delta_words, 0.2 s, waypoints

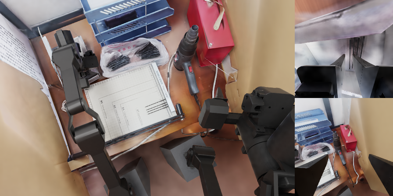R 201 404 106, 7 57 82, 100 1 -9, 86. L -302 782 314, -23 96 19, 24 24 -94, 15. Camera 809, 0 97 23, 100 0 0

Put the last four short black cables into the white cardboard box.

R right 3 tipnear 1 L right 4 up 30 near 1 tipaway 0 open 1
